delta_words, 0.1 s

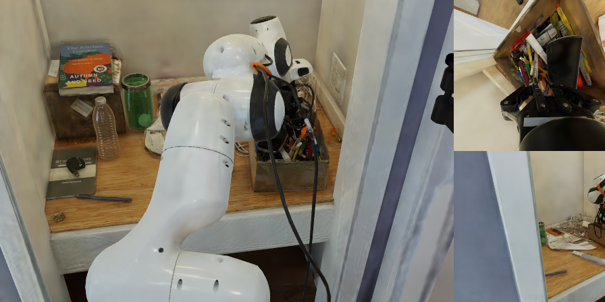R 189 857 1174, 29 95 -10, -81 30 50, 19. Camera 961, 0 62 79, 100 0 0

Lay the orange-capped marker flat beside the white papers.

R right 5 down 8 near 8 tipaway 0 open 1
